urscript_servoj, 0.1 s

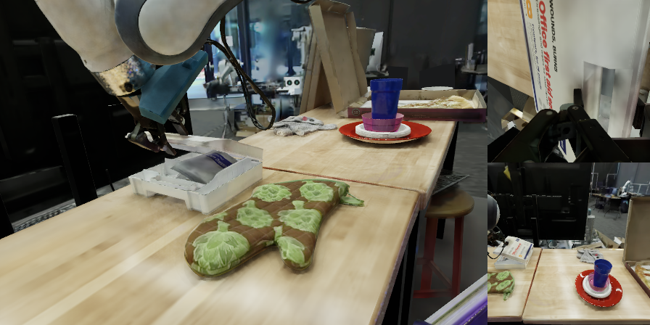R joints 22 30 35 -93 -55 99 48, 520 396 125, 38 -47 -79, -30 75 -59, 44. Camera -69 587 270, 82 -48 -32, -52 -85 -8
servoj([0.3827, 0.5262, 0.6095, -1.6252, -0.9514, 1.7261, 0.8345])
rq_move(126)

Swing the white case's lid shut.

servoj([0.4658, 0.6650, 0.5784, -1.5069, -1.0029, 1.6805, 0.8723])
rq_move(128)
